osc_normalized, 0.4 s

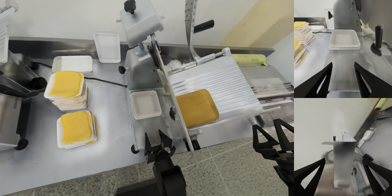R 466 -298 315, 100 0 0, 0 -47 -88, 99. L 528 16 131, 93 4 -37, 4 -100 0, 57. Camera 470 137 580, 44 -25 -86, -20 -96 18

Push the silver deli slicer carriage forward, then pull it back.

[-0.070, -0.001, 0.001, 0.000, 0.000, 0.000, -1.00, 0.000, 0.000, 0.000, 0.000, 0.000, 0.000, -0.15]
